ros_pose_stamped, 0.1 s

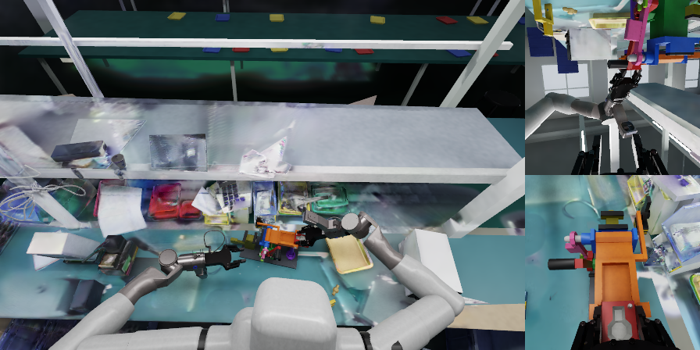R 410 -101 209, 13 68 -72, 98 -19 0, 40. L 304 136 272, 22 -96 -20, 97 22 0, 37. Camera -52 57 1192, 63 0 -77, 2 -100 1
right_pose: {position: {x: 0.4104, y: -0.1012, z: 0.2087}, orientation: {x: -0.714, y: -0.591, z: -0.291, w: 0.239}}
right_gripper: {position: 0.0400}
left_pose: {position: {x: 0.3038, y: 0.1362, z: 0.2715}, orientation: {x: 0.482, y: 0.606, z: -0.395, w: 0.495}}
left_gripper: {position: 0.0370}

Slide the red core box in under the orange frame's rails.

right_pose: {position: {x: 0.4110, y: -0.0950, z: 0.2088}, orientation: {x: -0.713, y: -0.591, z: -0.292, w: 0.240}}
right_gripper: {position: 0.0000}
left_gripper: {position: 0.0381}
